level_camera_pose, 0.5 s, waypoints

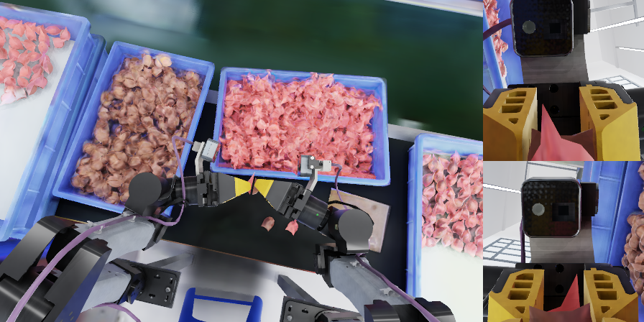R 39 586 102, -88 -4 48, 4 99 15, 24. L 6 588 99, 100 -5 8, -4 -99 -14, 24. Camera 772, 0 97 25, 100 0 0
R510647276412496548504599515024 L502647275600495508496401486024

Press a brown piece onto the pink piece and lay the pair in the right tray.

R508647276412496548504599514021 L504648275599496509497401485021
